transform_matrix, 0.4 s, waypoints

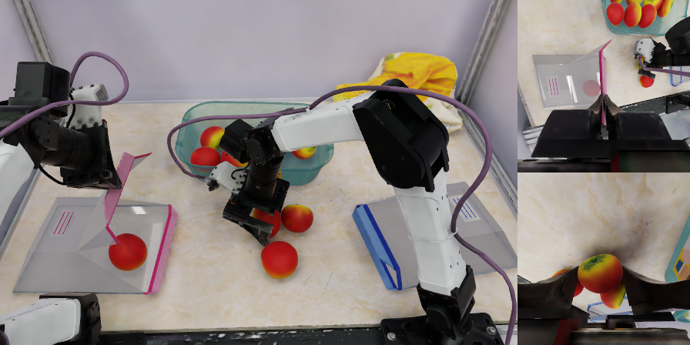R 261 -23 24, 5 16 -99, 93 -37 -1, 86. L 209 246 223, 60 -27 -75, -13 -96 24, 4. Camera -332 30 750, 72 -4 -69, -6 -100 0
right matrix: 0.366 0.929 0.051 0.261 0.915 -0.369 0.161 -0.023 0.168 -0.012 -0.986 0.024; gripper: 0.086
left matrix: 0.790 -0.133 0.598 0.209 0.043 -0.962 -0.271 0.246 0.611 0.240 -0.754 0.223; gripper: 0.004

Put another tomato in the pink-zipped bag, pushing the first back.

right matrix: 0.374 0.925 0.059 0.262 0.911 -0.379 0.163 -0.023 0.173 -0.007 -0.985 0.023; gripper: 0.035
left matrix: 0.789 -0.134 0.599 0.209 0.048 -0.959 -0.279 0.246 0.612 0.249 -0.750 0.223; gripper: 0.000
